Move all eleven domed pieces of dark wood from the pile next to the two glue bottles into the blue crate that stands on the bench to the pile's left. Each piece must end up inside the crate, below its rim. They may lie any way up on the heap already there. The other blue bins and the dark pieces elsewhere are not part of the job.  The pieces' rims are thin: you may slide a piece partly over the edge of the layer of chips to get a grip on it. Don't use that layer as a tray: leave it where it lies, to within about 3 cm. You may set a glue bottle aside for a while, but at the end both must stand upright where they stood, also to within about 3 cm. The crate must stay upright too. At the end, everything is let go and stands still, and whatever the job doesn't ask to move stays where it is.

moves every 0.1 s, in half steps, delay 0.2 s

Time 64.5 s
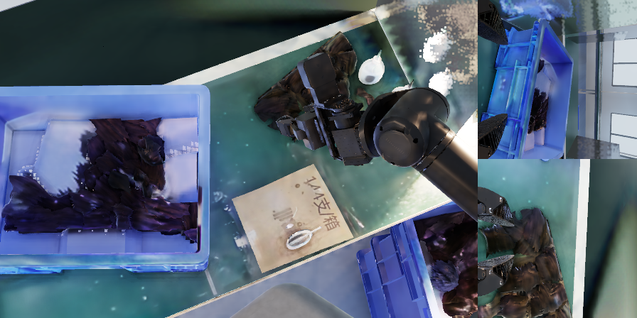C571 R527769360469583547585501553053e605697278 L434729257475529593596497527092e478671124

R502500488501476498509
R498500493500488500500
hold
hold
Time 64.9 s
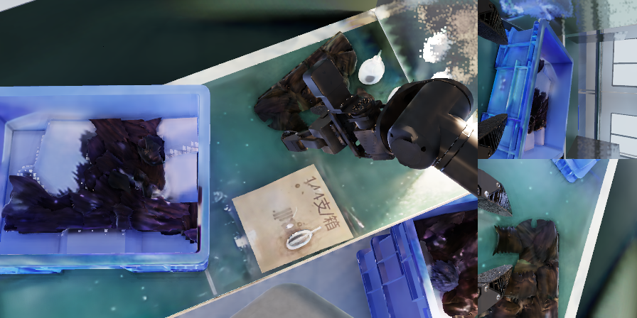C571 R528769357461583540572500569070e610691279 L434729257475529593596497527092e478671124

hold
hold
R498506499500502500490
R498512499500502500490
R499526497500502500492
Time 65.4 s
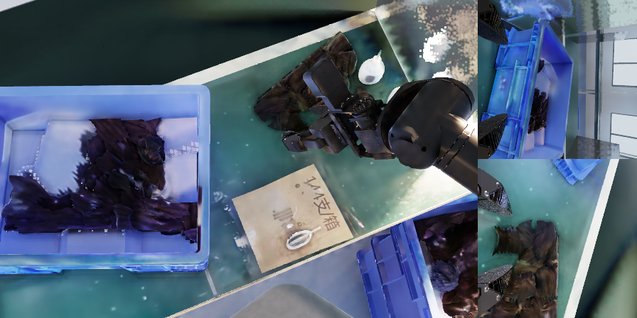C571 R527769357461583541573500569066e610691279 L434729257475529593596497527092e478671124

R499538497
R497536495
R499524496
R501510498500500500472
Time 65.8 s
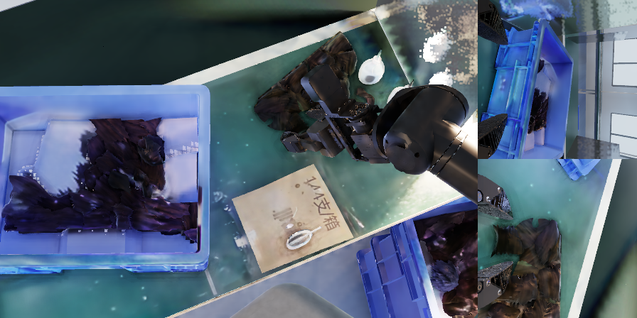C571 R527775357462583541573500568061e609693278 L434729257475529593596497527092e478671124

R501506498500500500472
R499502497500500500478
R499502497498502499486
R499502497498502499486
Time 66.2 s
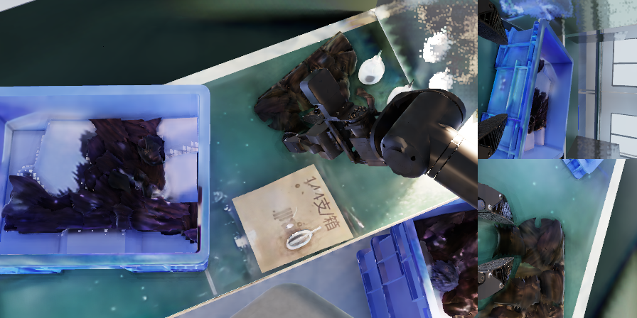C571 R527776357462583541573500568048e609694278 L434729257475529593596497527092e478671124

R498502499499500502486
hold
R503502499
R504502499
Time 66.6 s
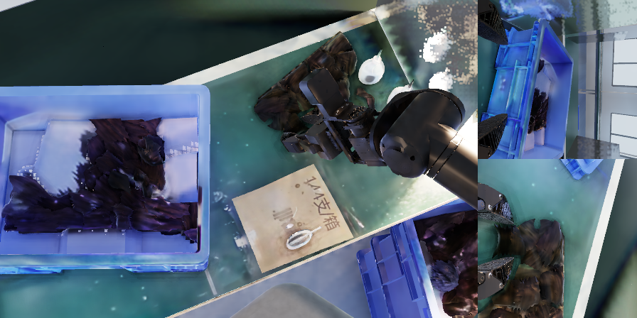C571 R527776357461582541573500568048e608694278 L434729257475529593596497527092e478671124

R504502499
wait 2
R503498499
R502494501
R500476500
R496456501
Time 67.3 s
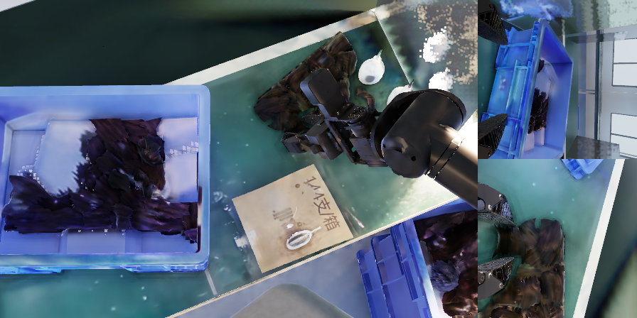C571 R528776357462583541573500568048e609693278 L434729257475529593596497527092e478671124

R477424501505498504490
R461404496506498506490
R439386487510494509490
R426378482513492513490
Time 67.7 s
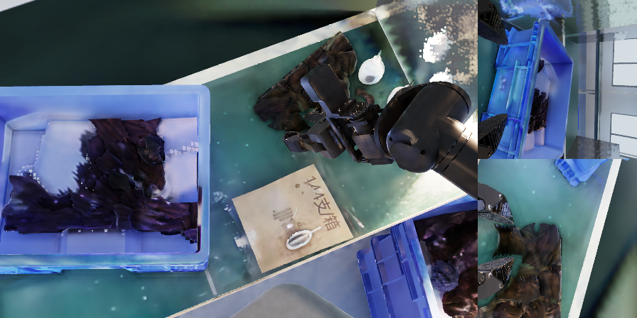C571 R524762354461582541573500569048e610692279 L434729257475529593596497527092e478671124

R417376477515492513490e475518505
R414378474513494513490e464528507
R400390466512494514490
R393402466512494514490
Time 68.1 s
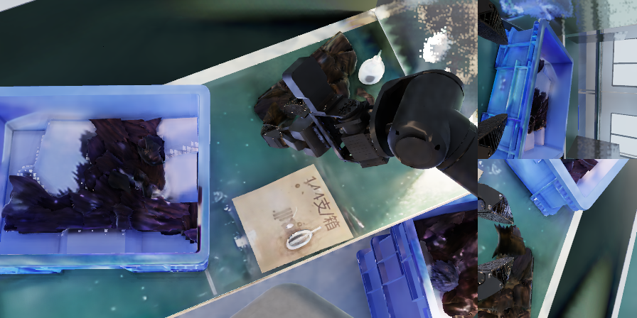C571 R511743348455577544570500572048e606693280 L434729257475529593596497527092e478671124

R381430453506500508490
R372452448503506505490
R362474441499506504490
R365486442499506502490
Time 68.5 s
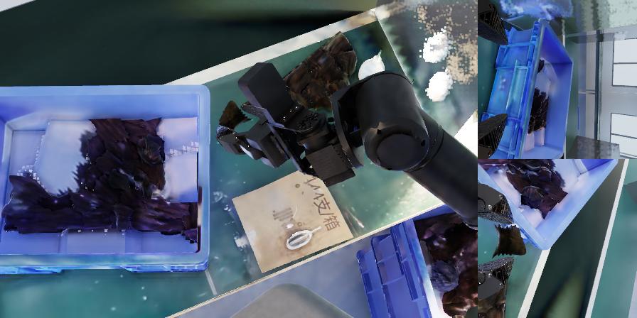C571 R489730340452573549571499570048e589700283 L434729257475529593596497527092e478671124

R364494439499506502490
R366494440499506502490
R374516442496510499490
R379536444494512498490e399496486
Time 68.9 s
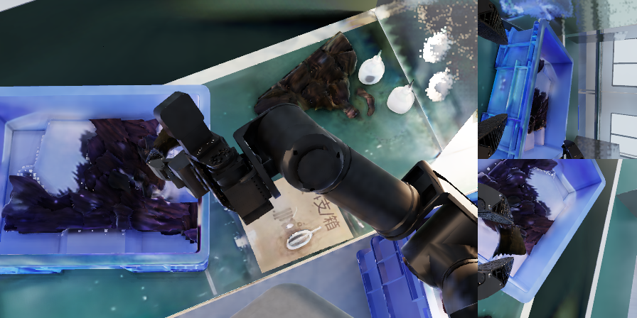C571 R464729329455573552575499566048e565706283 L434729257475529593596497527092e478671124

R415578458489516494490e431496486
R449606475487518489490
R475604486487516489490
R485586489488512492490
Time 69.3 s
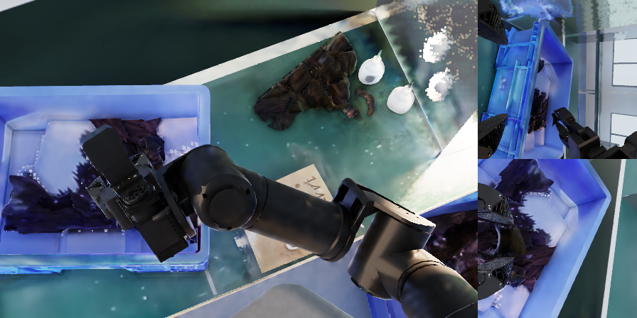C571 R446743322465578552583500556048e549707279 L434729257475529593596497527092e478671124

R491554495493508496490e489490509
R492532498495506496490e496486520
R495510503501502498514
R495498503502500501514
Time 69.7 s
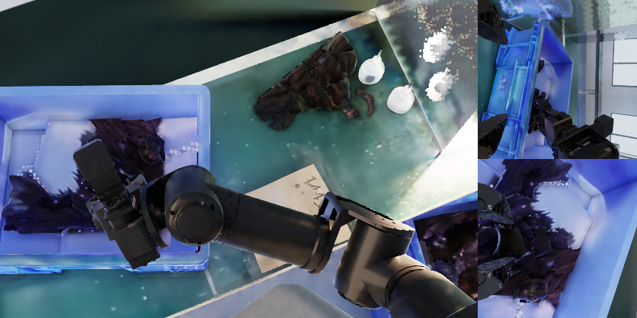C571 R445757320472583548587500550048e545707277 L434729257475529593596497527092e478671124

R493494502501500503511
R495494503499500502505
R497494503
R497494503
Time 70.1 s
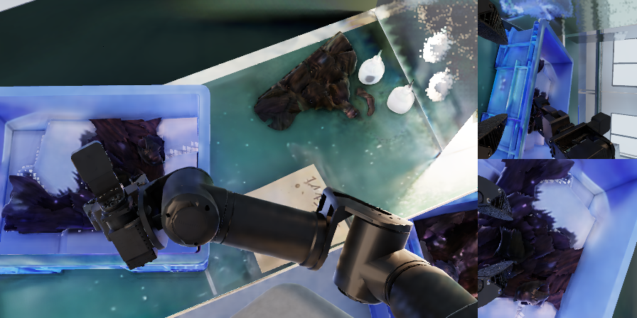C571 R444758320473583548587499550060e544706279 L434729257475529593596497527092e478671124

R497494503
R497496501
hold
hold
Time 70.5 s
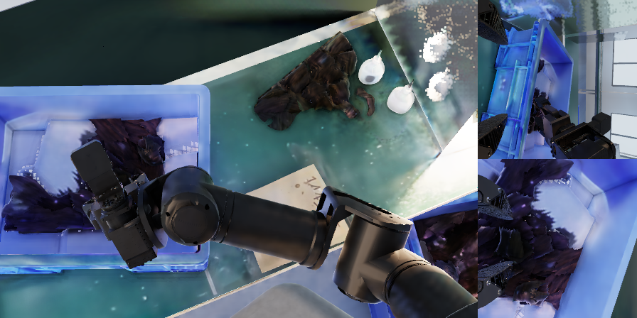C571 R444757320472583548587499550060e544706279 L434729257475529593596497527092e478671124

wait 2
R500488500502500501500
R501478503503500503500
R504452506507500504500
R510434507509500505500e518486529
R513406511512500508500e528480538
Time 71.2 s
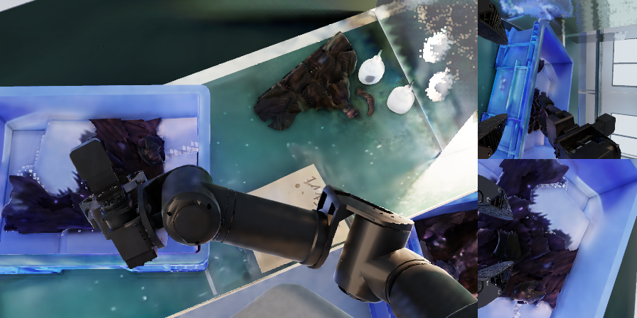C571 R445750320470581551587501550060e546705281 L434729257475529593596497527092e478671124

R524388523518500508500
R549404543517500507500
R576430564511502506500
R601464585506506502500
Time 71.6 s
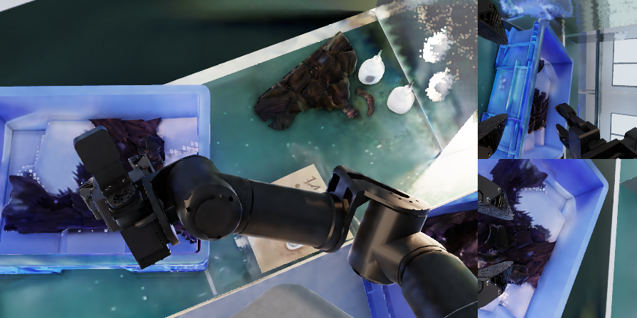C571 R452731326466574558586501550060e556702287 L434729257475529593596497527092e478671124

R605484586504506501500e595476531
R610498588503506499500e598474523
R607500585503506499500
R607500585502506501500
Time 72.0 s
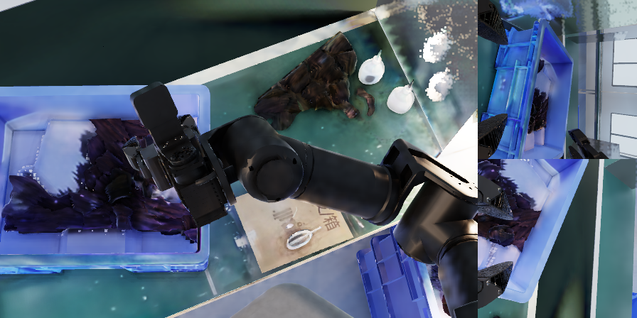C571 R472728343467572561588500547060e573697292 L434729257475529593596497527092e478671124

R610502584501506498500
R609516586501508498500
R605532584500508500500
R597568571493512496500
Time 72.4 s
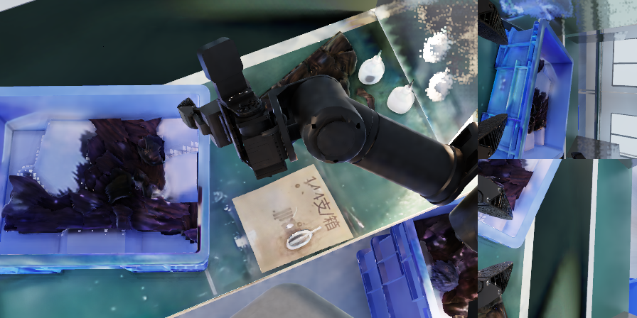C571 R490728358468572562589501545060e586693293 L434729257475529593596497527092e478671124

R585592561486516491500e510510489
R562612543483516493500e485524487
R548618532483518493500
R536606520485514493500
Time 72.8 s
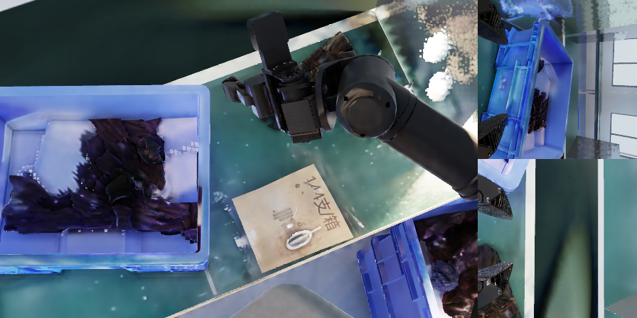C571 R507744371476577559593501536060e592692291 L434729257475529593596497527092e478671124

R527588513489510494500
R518558508493506496500
R511538504495504496500
R505518504
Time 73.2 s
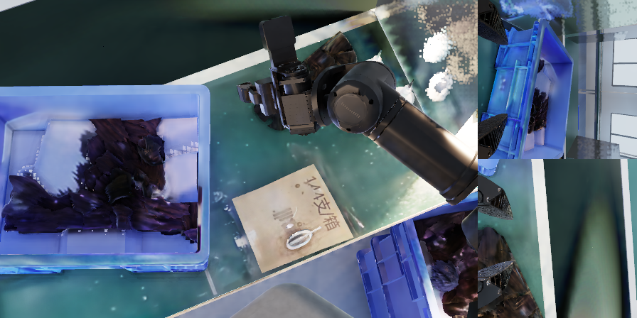C571 R512762374483582554596500529060e588695290 L434729257475529593596497527092e478671124

R502508501
hold
hold
hold
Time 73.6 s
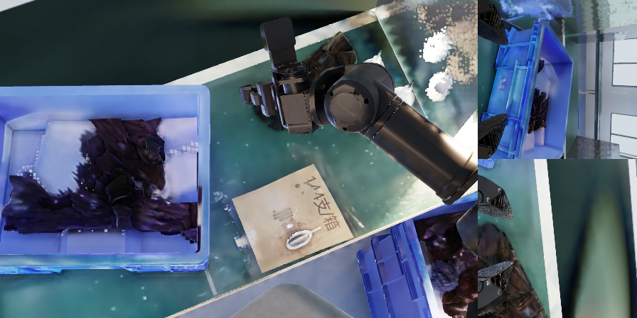C571 R513764375484583554596500528060e587695291 L434729257475529593596497527092e478671124

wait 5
R501504504500500500466
R499508510500500500466
R494520517500500500473
R488528524500498500489
R492538518
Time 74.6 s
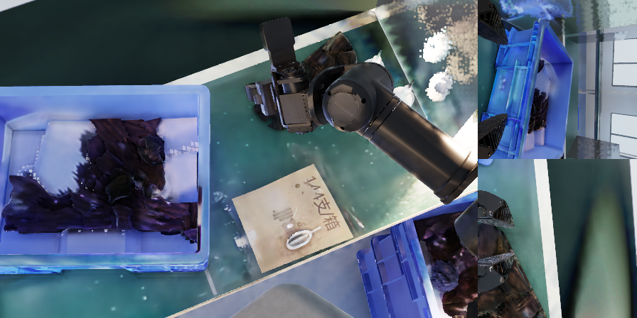C571 R512766378484583554596500528028e584696291 L434729257475529593596497527092e478671124

R495540515
R498532506
R499520502
R503506499
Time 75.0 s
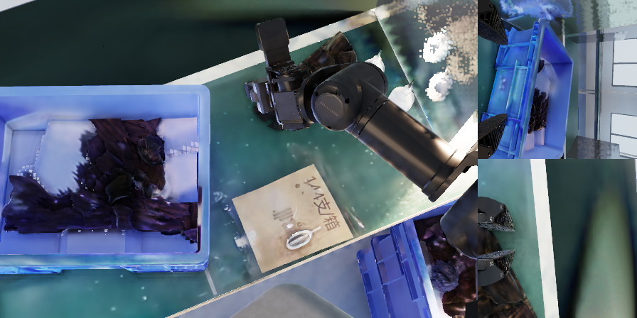C571 R511773380484583554596499529026e581696292 L434729257475529593596497527092e478671124

R506502494
R514500483
R520502477
R527500469
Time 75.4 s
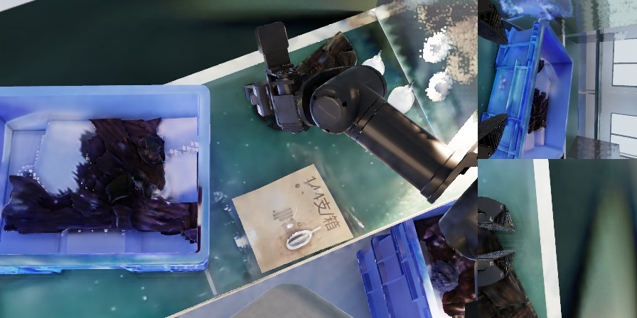C571 R513774378484583554596499529026e584696291 L434729257475529593596497527092e478671124

R532502460
R536504455
R536504453e543514464
R536506453e541512463
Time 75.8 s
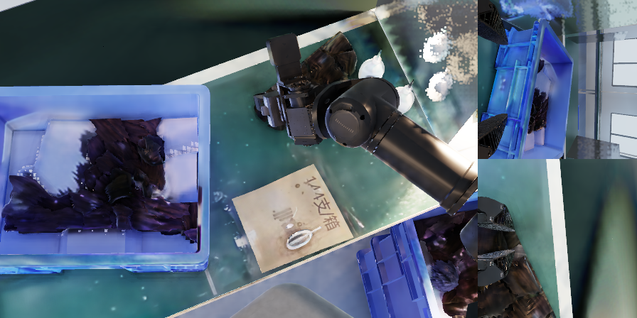C571 R518773371484582554596500529026e592698286 L434729257475529593596497527092e478671124

R536506455
R531502464
R525504468
R518504476
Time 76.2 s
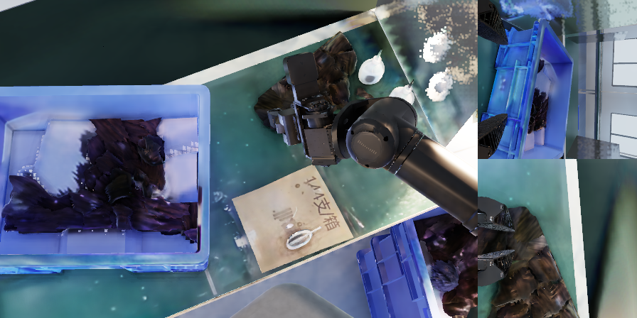C571 R524773364484582554596500529026e599699281 L434729257475529593596497527092e478671124

R514502483
R505490497
R501484504
R498472506
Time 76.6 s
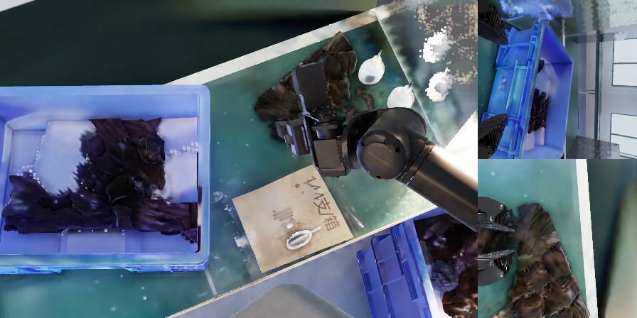C571 R526774361484583554596499529026e602698279 L434729257475529593596497527092e478671124

R501464504
R495482496501500503540
R487504489499500502540
R487514483498500499540
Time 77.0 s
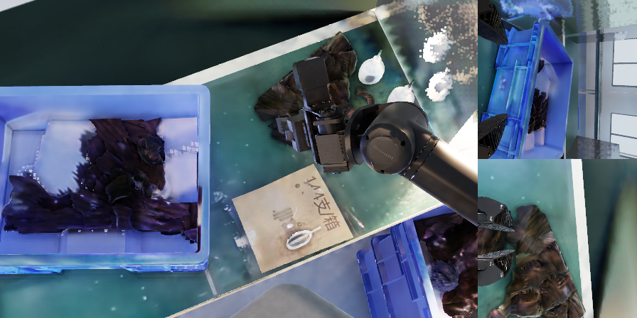C571 R525769361484583554596500529044e602698279 L434729257475529593596497527092e478671124

R490512486500500500539
R496506492500500500528
R497504495500500500517
R499500497500500500506
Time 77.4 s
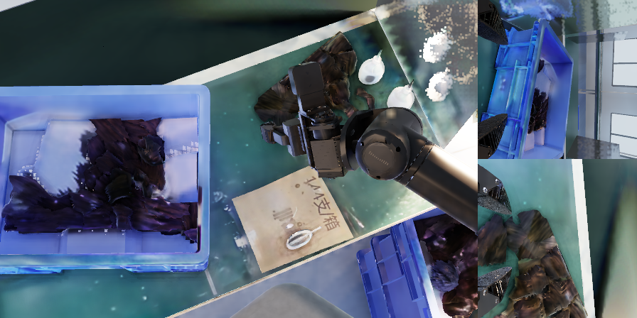C571 R524771359484583554596500528089e601699279 L434729257475529593596497527092e478671124

hold
hold
hold
R499508496
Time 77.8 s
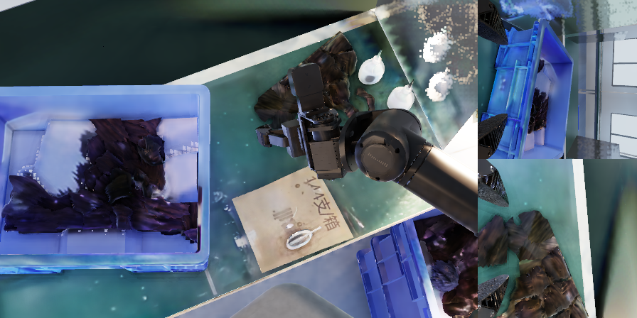C571 R524771359484583554596500528092e601699278 L434729257475529593596497527092e478671124

R500512494
R501526492500498500500
R501536492
R502534492
R499522496
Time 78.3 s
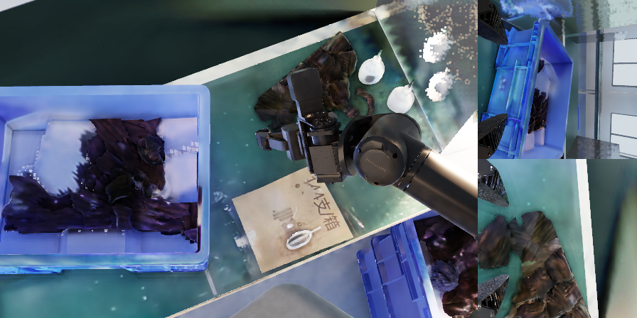C571 R524775358484582554596500529092e601700278 L434729257475529593596497527092e478671124

R499510502500500500469
R500504500500498500469
R500500500500500500475
R500502500498500499484
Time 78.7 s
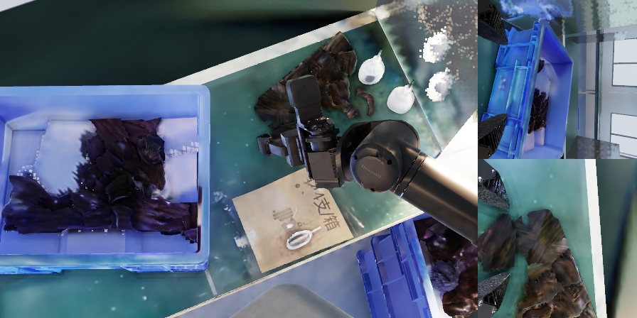C571 R524778358483583554596500530078e601700277 L434729257475529593596497527092e478671124

R500502500500500500484
R500500500500500500484
hold
hold
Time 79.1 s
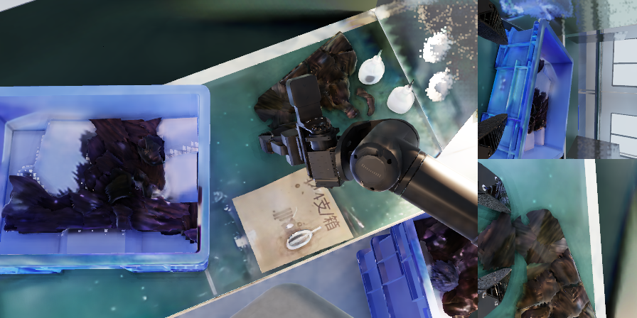C571 R524778358484583554596500529078e601700277 L434729257475529593596497527092e478671124

hold
hold
R500496500
R500492500
R499474502
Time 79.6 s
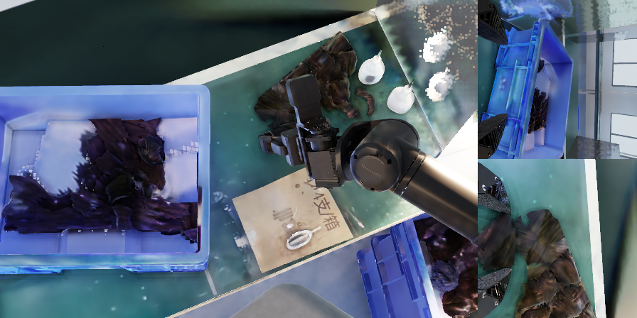C571 R524778357484583553595500530078e601700277 L434729257475529593596497527092e478671124

R501456504
R485426508505498504490
R473406506507496504490
R451386501511492506490
